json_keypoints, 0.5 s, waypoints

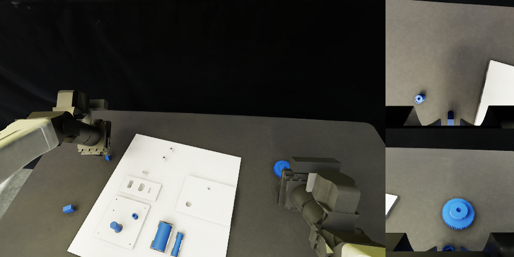R 432 -251 23, 81 4 -59, 5 -100 0, 35. L 495 306 37, 47 5 -88, 11 -99 0, 29. Camera 198 -25 569, 62 9 -78, 10 -99 -3
{"right": {"points": [335.4, -255.7, 93.4, 431.1, -223.6, 22.8, 433.7, -278.7, 22.9]}, "left": {"points": [438.4, 299.4, 142.8, 497.5, 281.5, 37.2, 492.3, 329.7, 37.2]}}

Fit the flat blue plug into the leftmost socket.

{"right": {"points": [335.2, -255.7, 93.4, 430.8, -223.5, 22.8, 433.5, -278.5, 22.8]}, "left": {"points": [438.3, 298.9, 132.0, 496.5, 281.2, 25.7, 490.8, 329.7, 25.7]}}
